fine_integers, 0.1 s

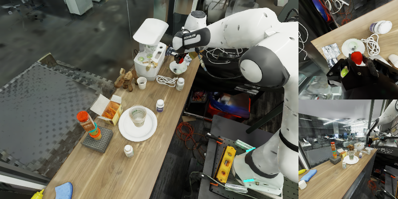R 530 -453 127, 14 -16 -98, 38 92 -9, 40. Camera 387 364 835, 23 -52 -82, -91 -41 0
53024,-45338,12665,5706,29147,-1920,3987

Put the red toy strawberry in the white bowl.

53159,-46700,12574,6705,29419,-2334,12
